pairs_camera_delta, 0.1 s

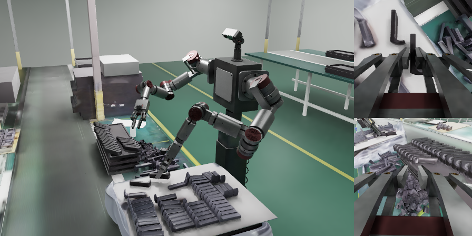R -250 50 1961, -17 79 -60, -97 -2 26, 23. L -82 260 1493, -47 80 38, 18 -34 92, 12. Camera 888, 0 -94 -34

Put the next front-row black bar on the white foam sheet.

R: position x=-4 y=+17 z=-10 rotation rx=+0.0 ry=-0.1 rz=+0.0 grip=+2 | L: position x=+1 y=+7 z=+2 rotation rx=-0.1 ry=+0.3 rz=-0.2 grip=-12
